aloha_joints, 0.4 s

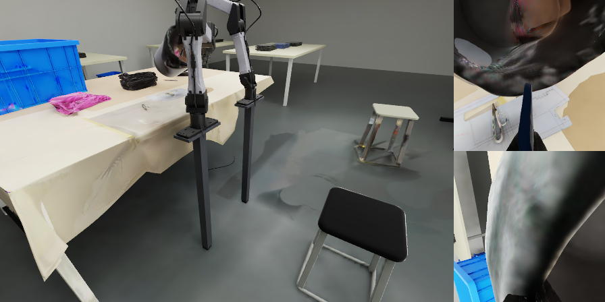R joints 3 106 126 -56 11 97, 498 -230 1123, 80 -14 -59, -58 10 -81, 4. L joints -62 88 60 5 -35 -1, 293 -127 985, 85 -41 -34, -50 -84 -22, 4. Camera -564 879 1143, 47 -73 -50, -84 -54 0
[-1.089, 1.542, 1.039, 0.082, -0.605, -0.009, 0.04, 0.055, 1.858, 2.205, -0.983, 0.190, 1.700, 0.04]

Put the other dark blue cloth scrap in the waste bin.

[-1.192, 1.556, 1.119, 0.245, -0.754, -0.116, 0.00, 0.055, 1.858, 2.205, -0.983, 0.190, 1.701, 0.00]
